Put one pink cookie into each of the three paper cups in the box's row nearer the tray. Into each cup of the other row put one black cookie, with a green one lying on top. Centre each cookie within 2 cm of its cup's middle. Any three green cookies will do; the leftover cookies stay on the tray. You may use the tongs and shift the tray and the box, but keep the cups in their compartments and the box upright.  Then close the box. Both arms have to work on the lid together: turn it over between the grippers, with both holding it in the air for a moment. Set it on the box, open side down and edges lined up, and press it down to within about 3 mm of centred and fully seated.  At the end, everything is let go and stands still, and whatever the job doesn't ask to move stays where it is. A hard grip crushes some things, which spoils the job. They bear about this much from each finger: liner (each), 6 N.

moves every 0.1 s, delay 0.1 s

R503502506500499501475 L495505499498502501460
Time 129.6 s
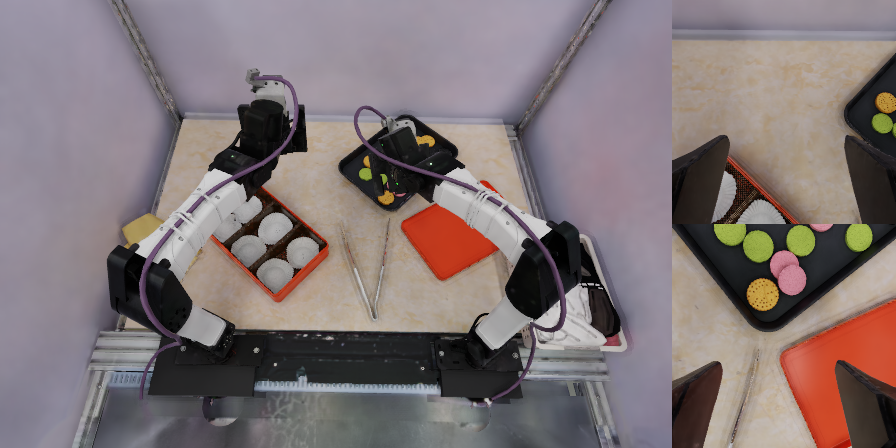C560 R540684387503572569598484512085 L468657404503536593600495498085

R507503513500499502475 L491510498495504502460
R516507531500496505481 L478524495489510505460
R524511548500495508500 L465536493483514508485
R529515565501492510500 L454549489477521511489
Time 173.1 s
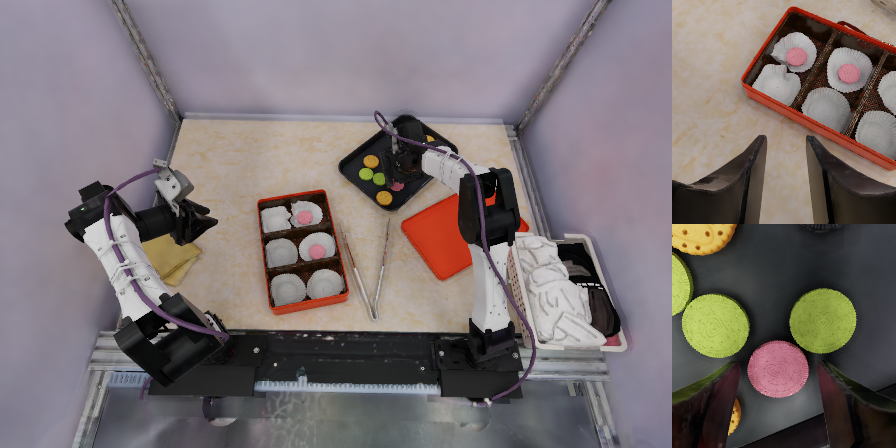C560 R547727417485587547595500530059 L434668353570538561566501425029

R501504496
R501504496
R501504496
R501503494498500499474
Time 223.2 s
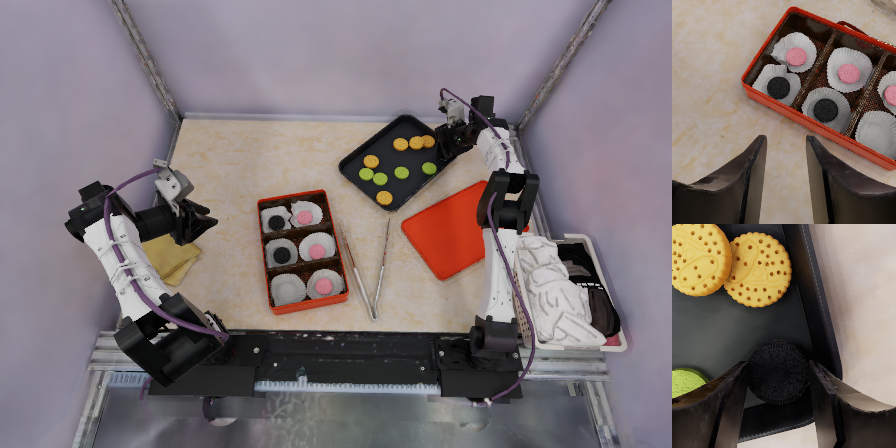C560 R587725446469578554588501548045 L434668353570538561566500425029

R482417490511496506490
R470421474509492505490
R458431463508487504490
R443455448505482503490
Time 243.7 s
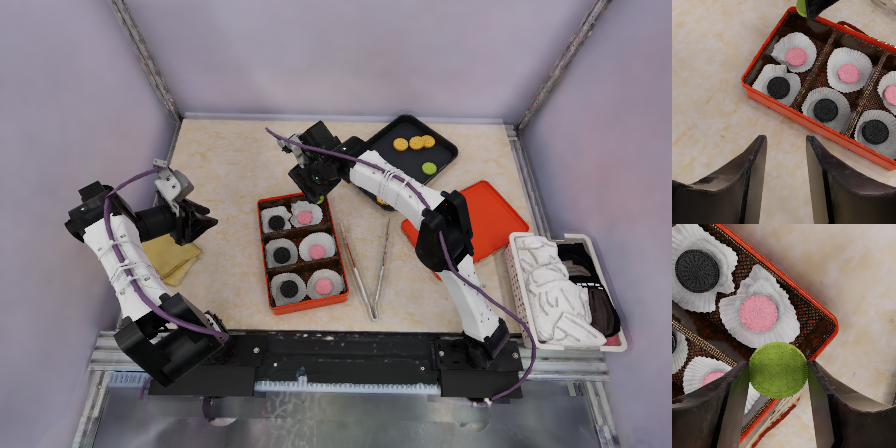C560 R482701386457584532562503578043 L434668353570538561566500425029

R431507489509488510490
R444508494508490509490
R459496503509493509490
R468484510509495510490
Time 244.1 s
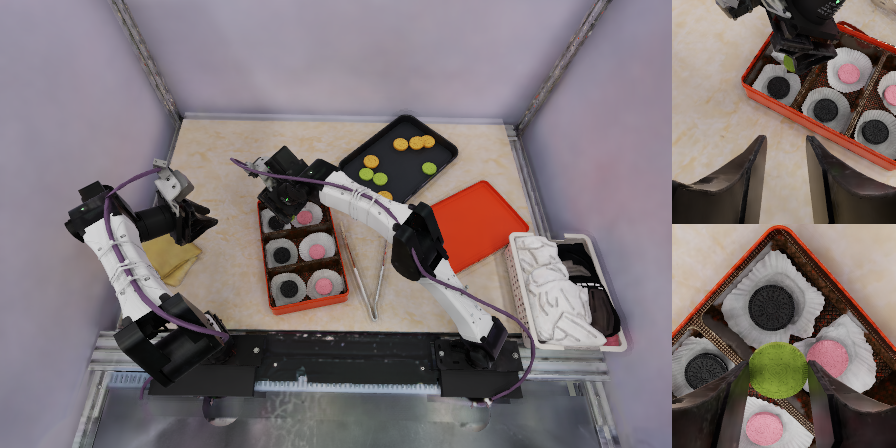C560 R464713377452584525552503586043 L434668353570538561566500425029

R475475514510497511490
R476472516510497511490
R480474513509497510490
R481475513509497509490
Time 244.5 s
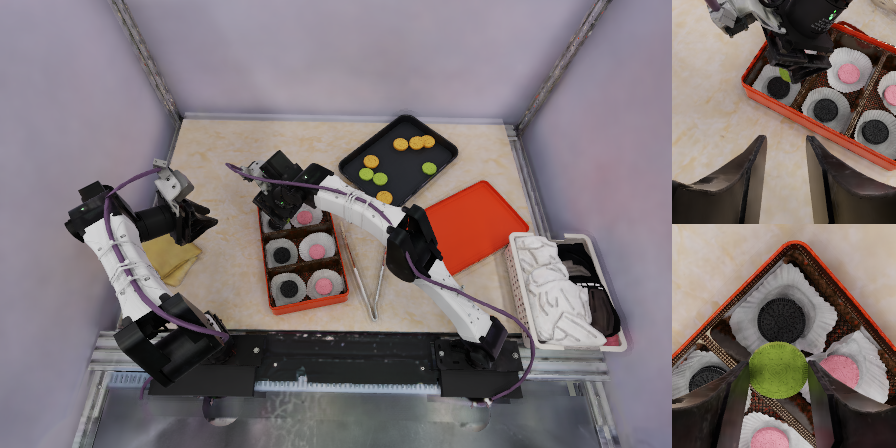C560 R462713377451583526551503586043 L434668353570538561566500425029

R482476512508497509490
R482476512508497509490
R482476512508498509490
R482476512509498509490
R484478511508498508490
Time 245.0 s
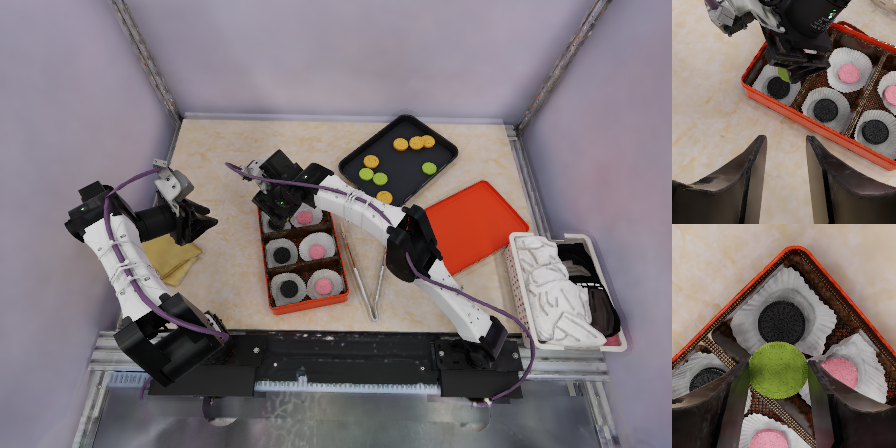C560 R461711378448581528550503586043 L434668353570538561566500425029

R488483508506498506490
R493487505504499504490
R496492503502500502490
R500498501
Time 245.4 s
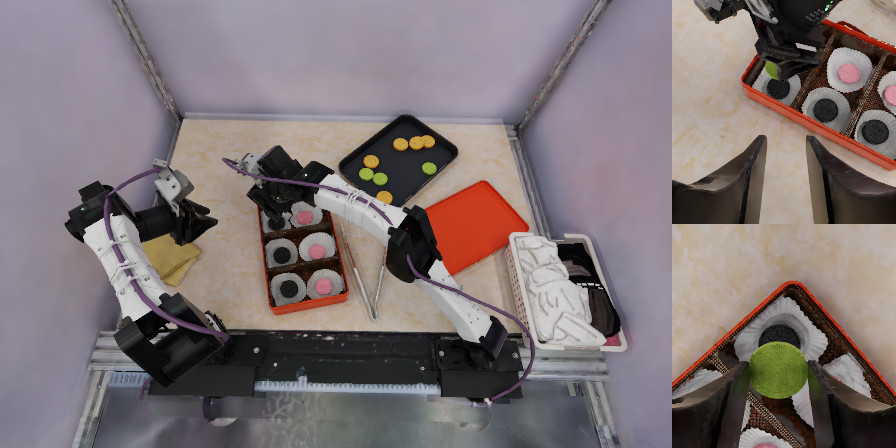C560 R457707380444577531548500587043 L434668353570538561566500425029

hold
R503502499
R503504498
R503504498
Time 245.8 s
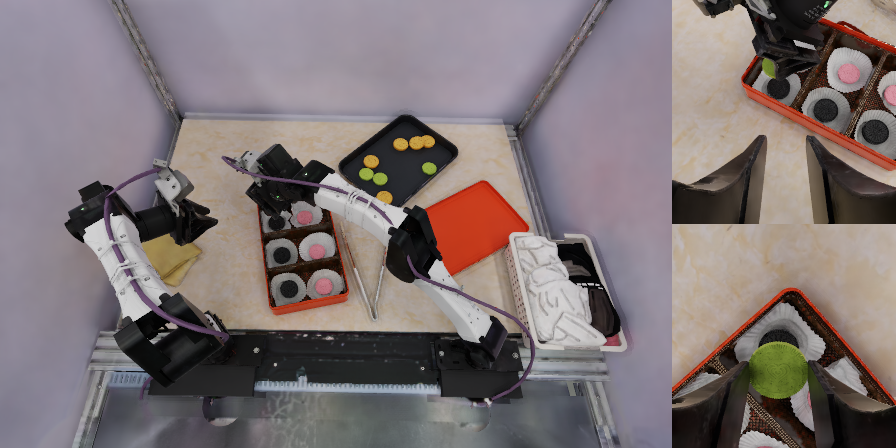C560 R457706381443576532548500587043 L434668353570538561566500425029

R503504498
R503504498
R503504498
R502503499
R502503499
R501502500
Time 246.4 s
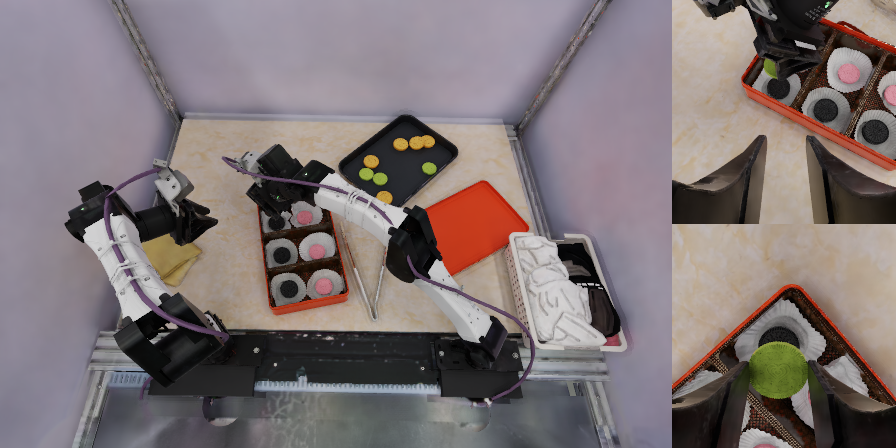C560 R457706380443576531548500587043 L434668353570538561566500425029

hold
hold
hold
hold
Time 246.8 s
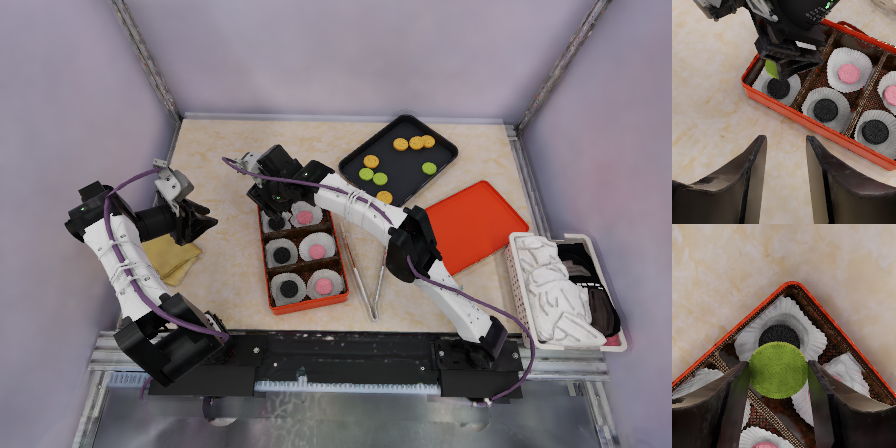C560 R458707380444577531548500588043 L434668353570538561566500425029

hold
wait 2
R500506500
R500512501
R499521501499500499490
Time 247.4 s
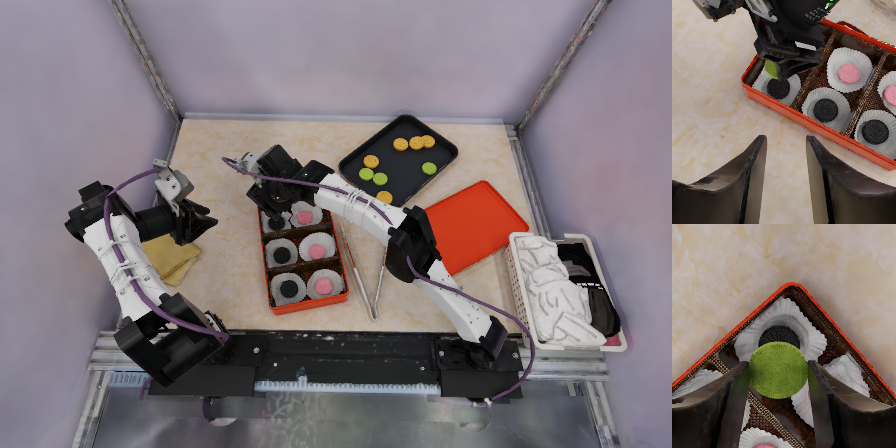C560 R457707380444577531548500588043 L434668353570538561566500425029

R499526502499500498490
R498526503
R498524503499500498490
R498520503
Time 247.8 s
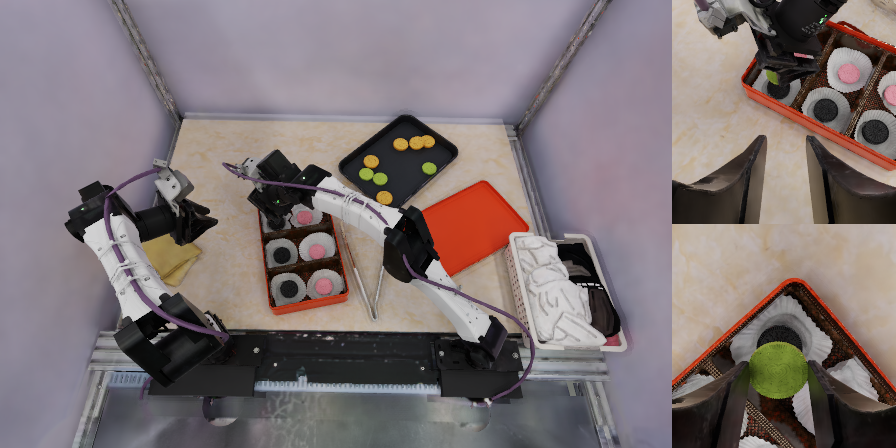C560 R457714380446579529548501588043 L434668353570538561566500425029

R498516503
R498510504
R497505505
R498508504501500501490
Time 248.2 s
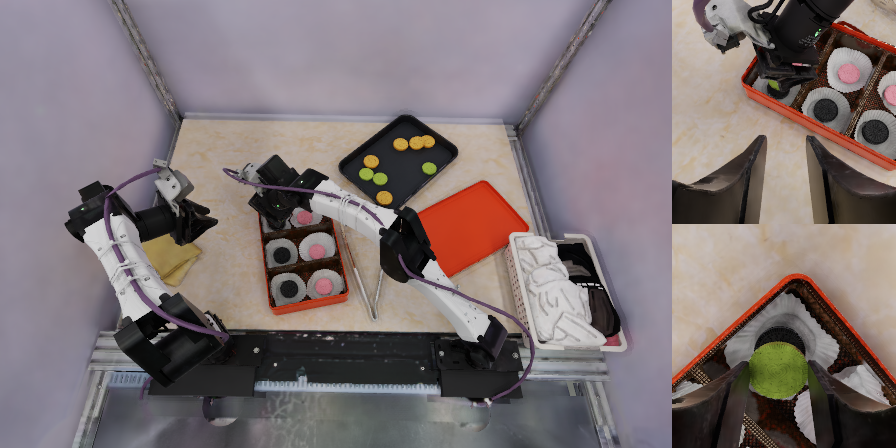C560 R457717380447579529548501588043 L434668353570538561566500425029

R499511503
R500513503
R500513503
R500511503500500499490
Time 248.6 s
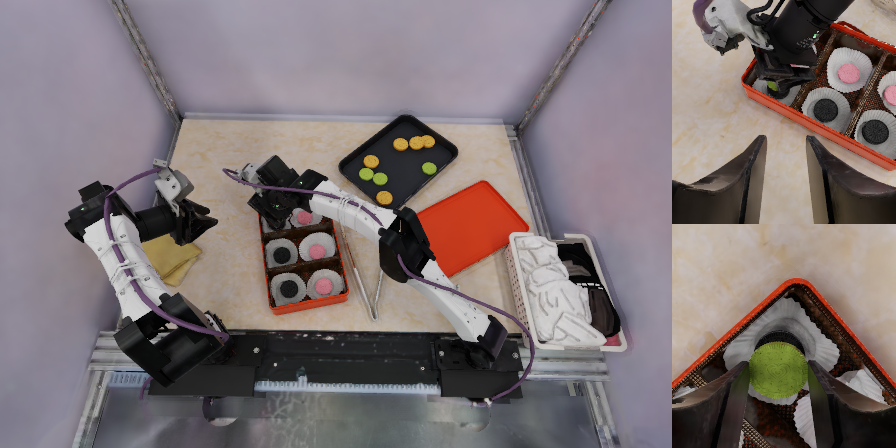C560 R457718380447580529548501588043 L434668353570538561566500425029

R500509503
R500507503
R501503503
R500498503
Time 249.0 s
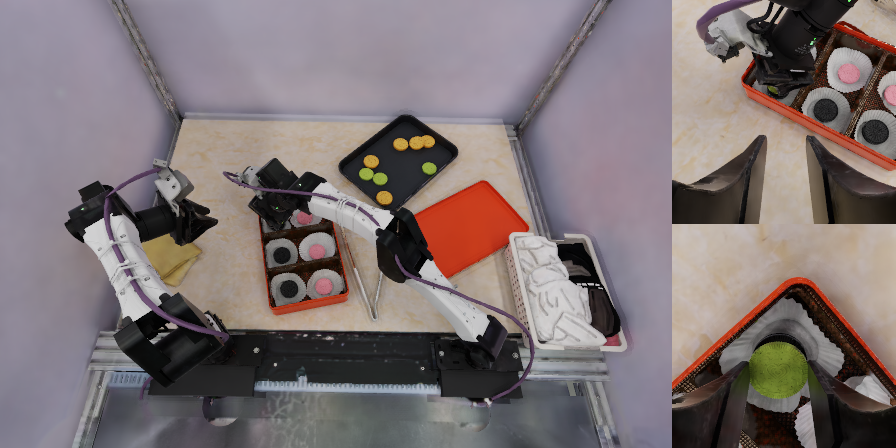C560 R457722380448580528548501588043 L434668353570538561566500425029

R500497503
R500497503
R501498502
R501498502
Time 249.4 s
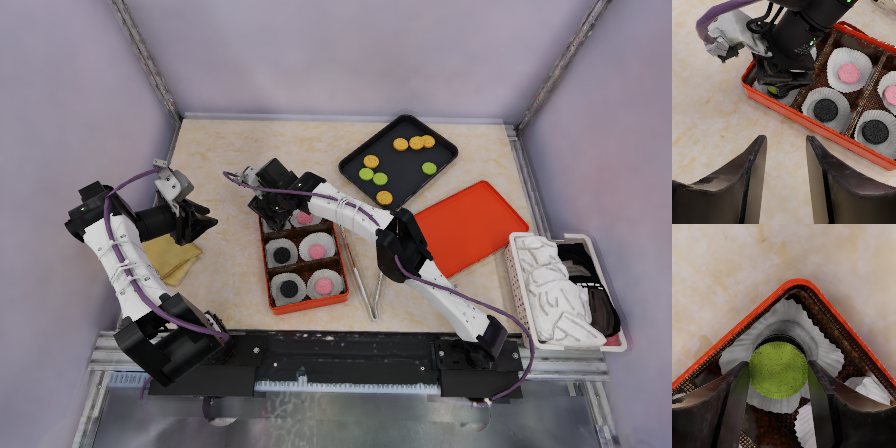C560 R456721381447580528548501588043 L434668353570538561566500425029

R501498502
R501498502
R501498502
R501498502
R501498502
R501499502
R501499501
R500499501
R500499501500500500514
R501499500500500500507
R500499500500500500505
hold
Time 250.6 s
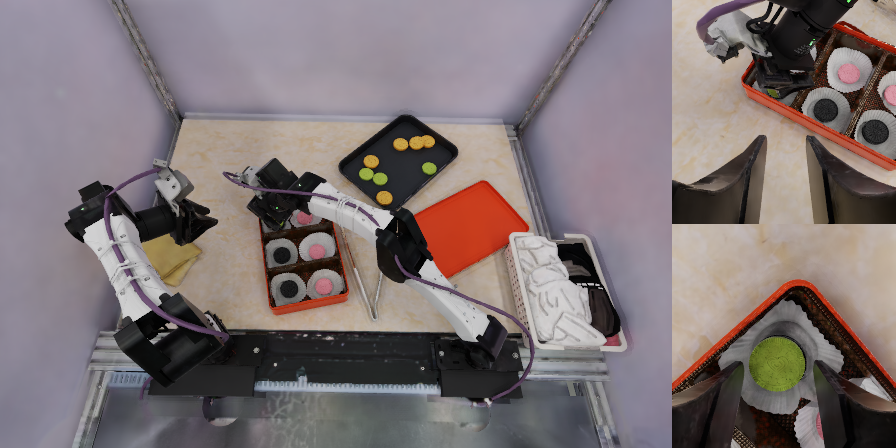C560 R456721381447580528548501588050 L434668353570538561566500425029

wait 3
R501497500
R501495500
R502482499501500502500
R503469498502500504500
R508447498503501506500
R510424501505501509500
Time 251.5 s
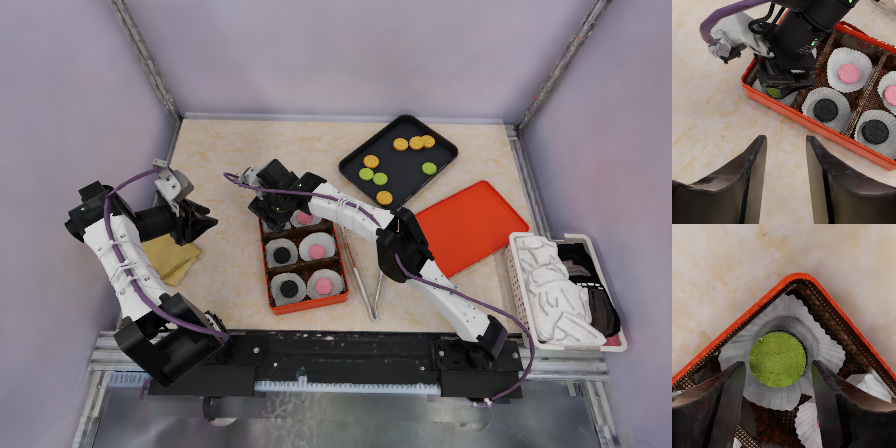C560 R458720379448581527548501588050 L434668353570538561566500425029

R520417512505504509500
R534423521504507507500
R556453531499511500500
R572482537495513495500
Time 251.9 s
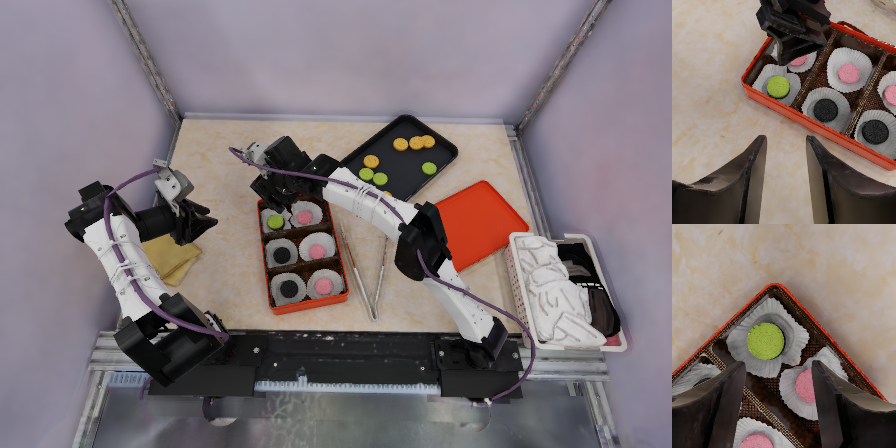C560 R464695386442572537553499585050 L434668353570538561566500425029

R582507538491515491500
R584519534490515490500
R582521530490515491500
R579517528492514493500
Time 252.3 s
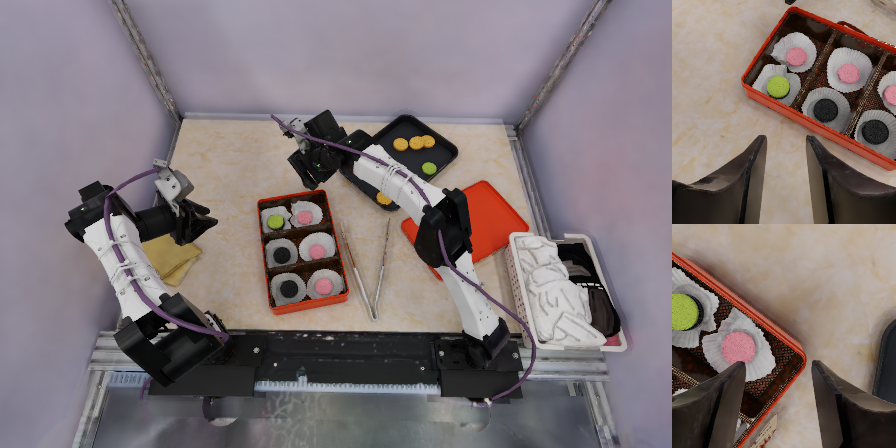C560 R491700401456580540568500573050 L434668353570538561566500425029

R577513529493514495500
R576512530494514495500
R574518530494513496500
R571526528494511496500
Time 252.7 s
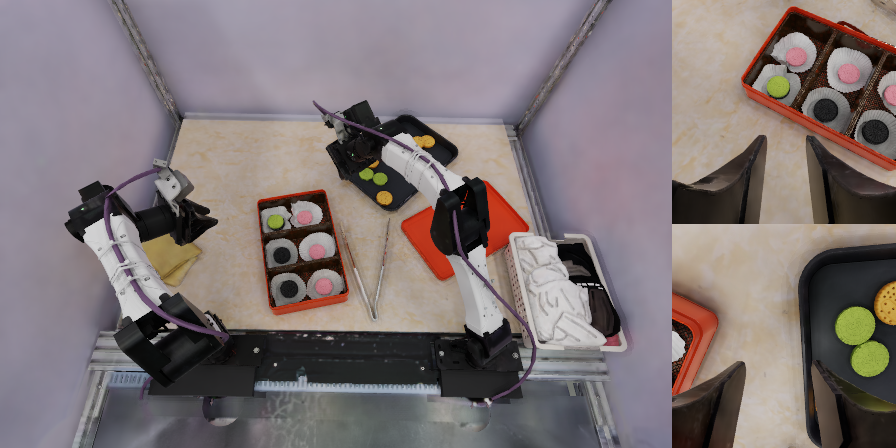C560 R515705413467584543580500561050 L434668353570538561566500425029

R558536520494507496500
R545543514494503497500
R525541508495500499500
R510539503496497500500
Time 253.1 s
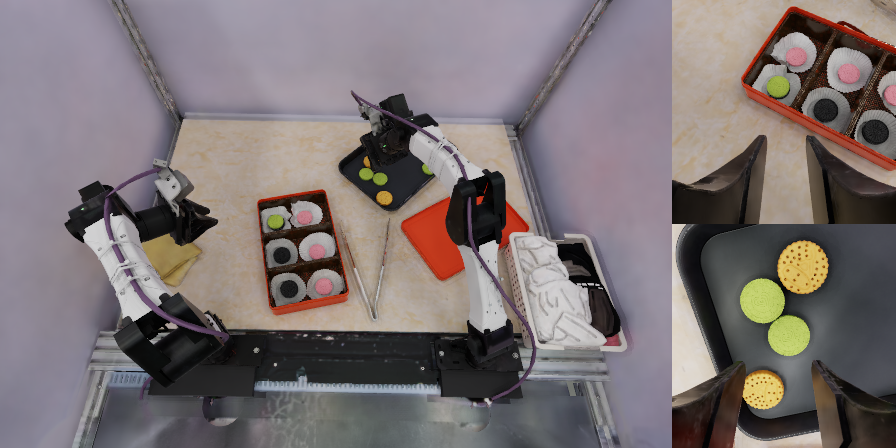C560 R535711421475586544585498552050 L434668353570538561566500425029

R501533500496497501500
R498527498497497501500
R497523498497498501500
R497521497496498500500
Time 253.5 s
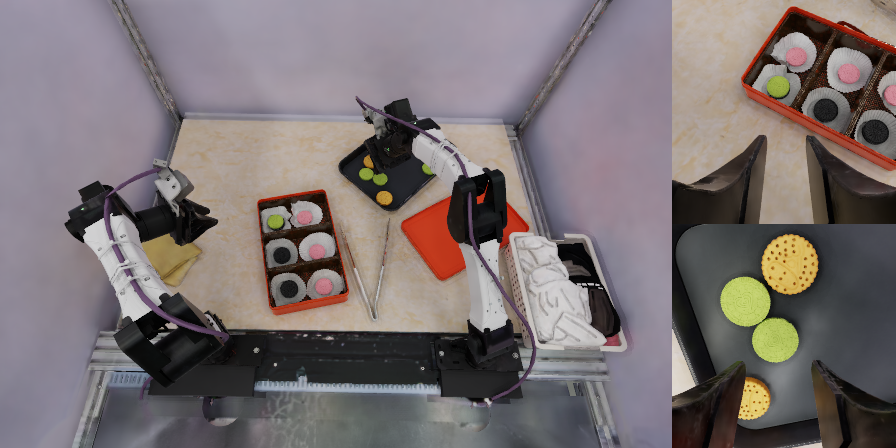C560 R535715421474586544585499553050 L434668353570538561566500425029

R497519497496498500500
R497518497496498500500
R497518497496498500500
R497515497497499500500
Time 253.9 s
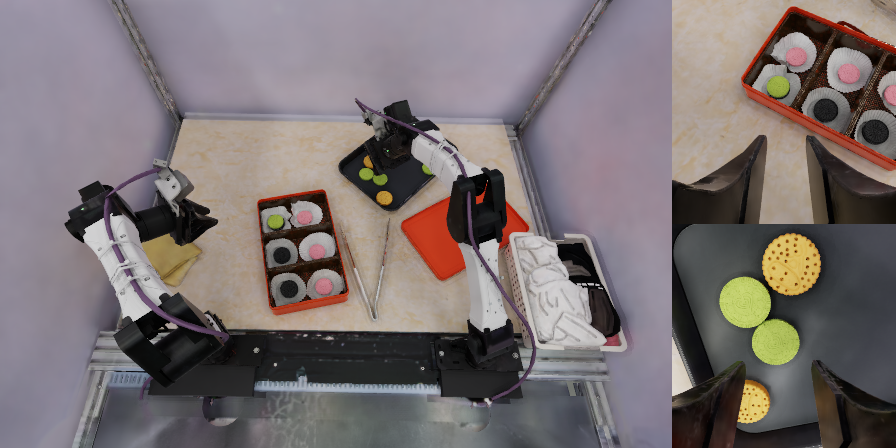C560 R535717421474586543584499554050 L434668353570538561566500425029

R498509498
hold
R499498501
R500498500
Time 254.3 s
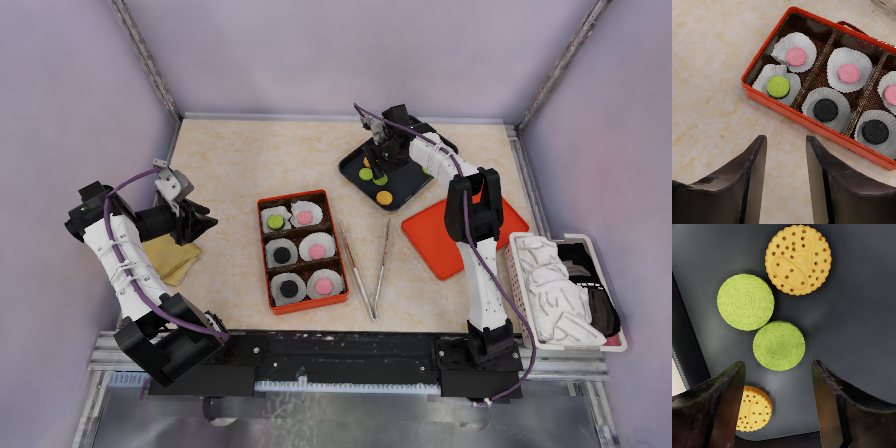C560 R535720421473588540584500555050 L434668353570538561566500425029

hold
hold
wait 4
R501498499
R500497500
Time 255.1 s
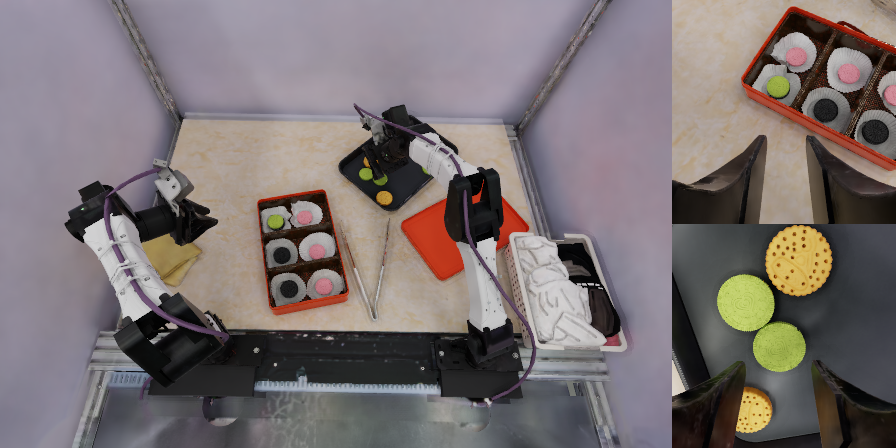C560 R535721420473588540584500555050 L434668353570538561566500425029

R500497500
R500496501
R500496501
R500496501
R500496501
R500496501
R500496501
R500500501500500501510
R500504502500500501510
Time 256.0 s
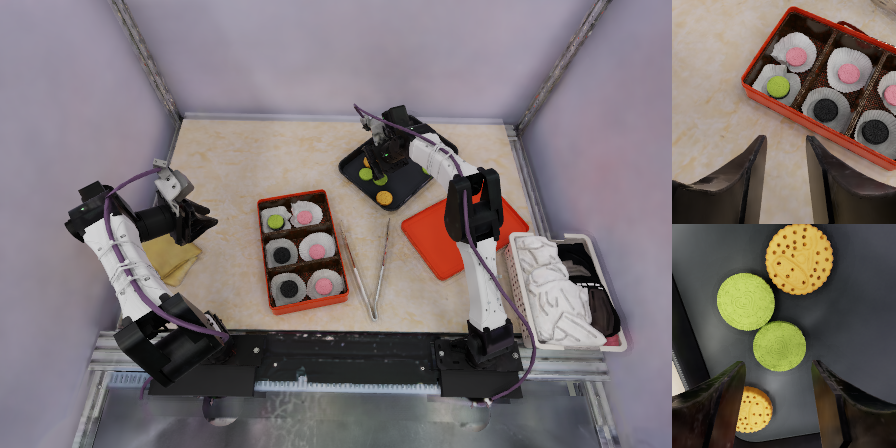C560 R535721420473588540584500555052 L434668353570538561566500425029

R499509502500500501508
R498512502
R498516502
R498518501
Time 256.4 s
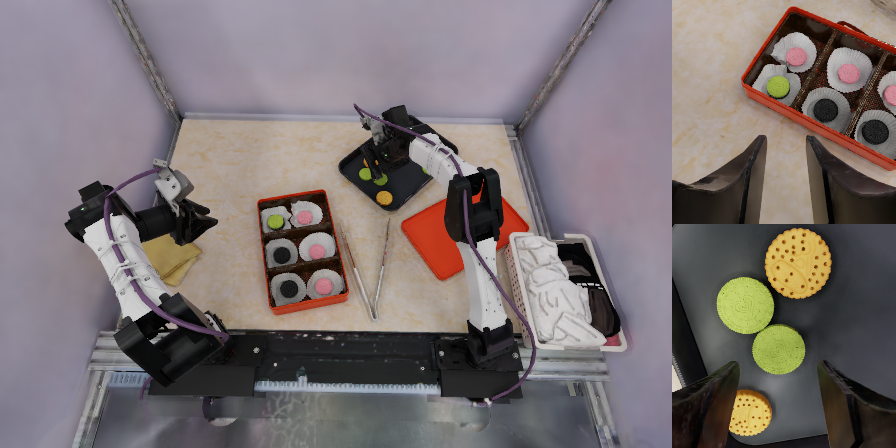C560 R535721421473587541584500555059 L434668353570538561566500425029

R498520500
R499523500
R499524498
R499524498
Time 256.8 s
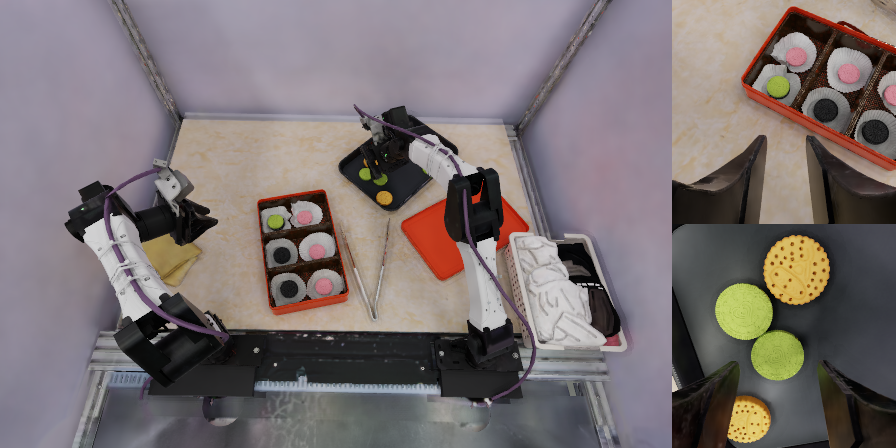C560 R534721422472586543584500555059 L434668353570538561566500425029

R499524498497500499500
R499524497497500499500
R500525496496500499500
R501525496496500499500
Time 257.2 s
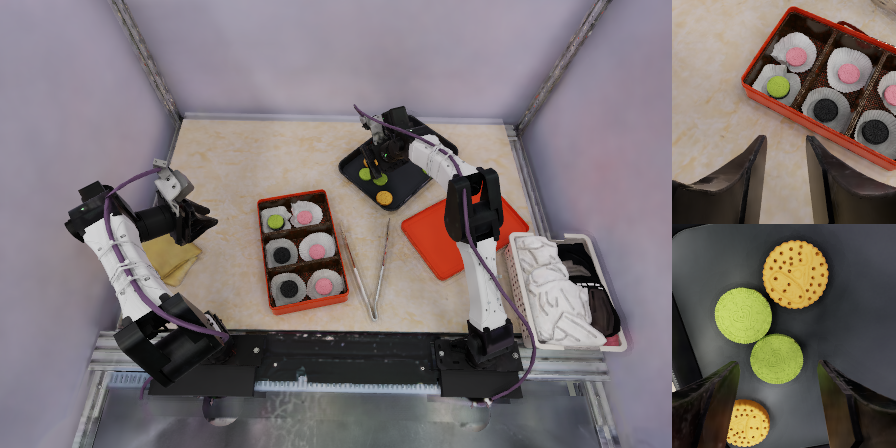C560 R534722423472585544584499555059 L434668353570538561566500425029

R501524496496500499500
R501524496496500499500
R501522495496500499500
R501517496496500499500
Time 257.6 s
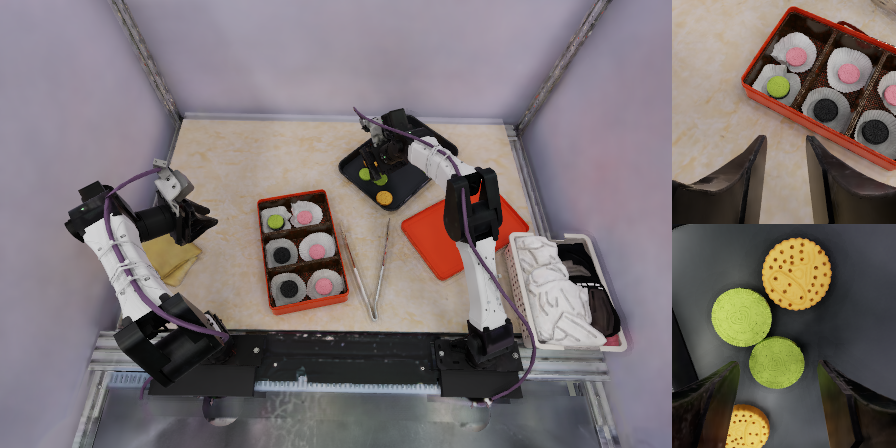C560 R534725422473586543584500555059 L434668353570538561566500425029

R500507498
hold
hold
R499500500500500500474
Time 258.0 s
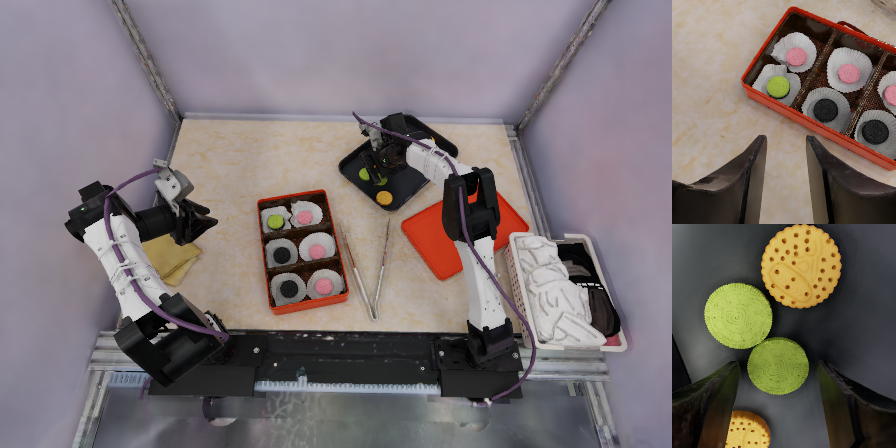C560 R535727421473587541584500555059 L434668353570538561566500425029

R499500500500500500474
R499501500499500500480
R500500499499500501491
R500500499499500500491
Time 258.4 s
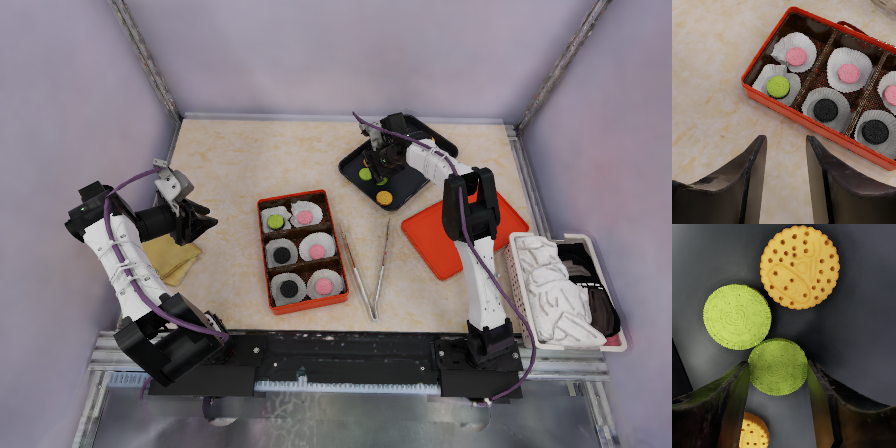C560 R534727422473587541584500555043 L434668353570538561566500425029

R500500498499500500491
R500500498
hold
R501495498
R500489497
R500471497
R500455497
